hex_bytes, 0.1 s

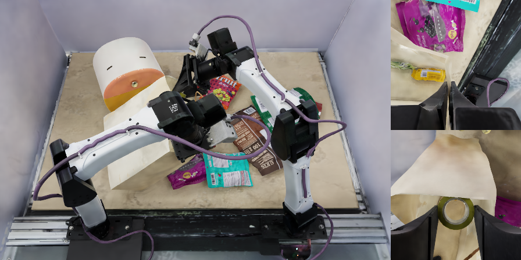R -51 735 546, -84 54 5, 53 81 27, 47. L -29 731 326, 18 98 13, 33 6 -94, 2. Camera 972, 0 87 48, 100 0 0

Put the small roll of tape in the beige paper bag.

7F78078207FA8077F988F800800800800800800FFF
